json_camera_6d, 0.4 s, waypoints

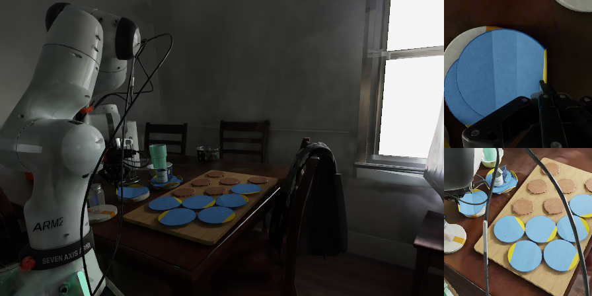R -443 166 1137, 5 98 22, -97 10 -23, 2. Camera 437, -4 -98 -21
{"arm": {"position": [-0.443, 0.166, 1.137], "rotation": [0.250, 0.198, -0.948, -0.967, 0.098, -0.235], "gripper": 0.002}}

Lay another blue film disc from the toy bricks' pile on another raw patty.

{"arm": {"position": [-0.382, 0.055, 1.124], "rotation": [0.244, 0.189, -0.951, -0.968, 0.102, -0.228], "gripper": 0.000}}
